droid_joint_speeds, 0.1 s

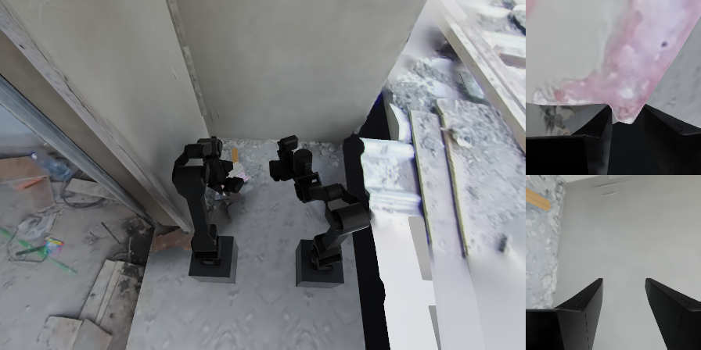R joints 19 91 26 48 -8 -87, 383 -34 291, 85 44 -28, 29 4 96, 38. L joints 3 113 61 -55 8 25, 251 179 149, -28 -17 -95, -31 -92 25, 22. Camera -175 0 1121, 47 3 -88, 5 -100 -1

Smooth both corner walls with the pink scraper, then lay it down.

[0.45, 0.15, -0.47, 0.50, -0.27, 0.19, 0.55, -0.07, 0.08, 0.36, -0.54, -0.17, 0.73, 1.00]
